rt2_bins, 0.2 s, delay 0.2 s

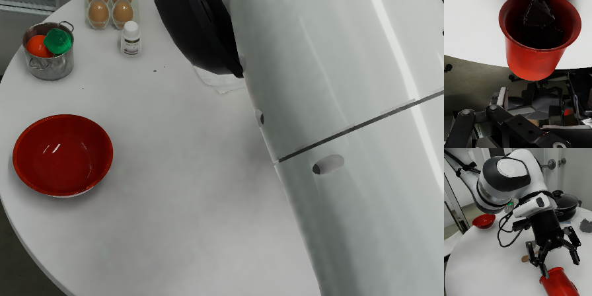R 494 -305 119, -24 -57 -79, 91 -41 2, 84. Camera 1 197 862, 55 -18 -81, -10 -98 15

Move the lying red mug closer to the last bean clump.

0 128 128 128 128 128 128 0
